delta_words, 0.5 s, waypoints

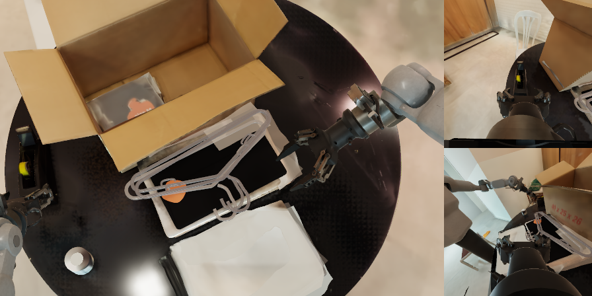R 137 1074 378, -75 51 -42, -26 35 90, 88. L -452 1169 373, -14 76 63, 97 -1 23, 89. Camera 1294, 0 93 38, 100 0 0

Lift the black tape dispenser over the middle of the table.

R right 0 tipaway 0 open 1 L left 20 down 2 away 19 tipaway 0 open 1
